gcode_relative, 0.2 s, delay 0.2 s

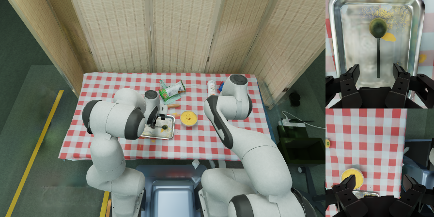R 330 -244 309, 0 0 -100, -100 -2 0, 85. L 425 114 60, 0 -1 -100, -100 7 -1, 59. Camera -182 40 1256, 51 1 -86, 2 -100 0

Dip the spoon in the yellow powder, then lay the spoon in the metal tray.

T2 G91 G1 X-0.3 Y0.5 Z-0.1 A0.0 B0.0 C0.0 S85.0
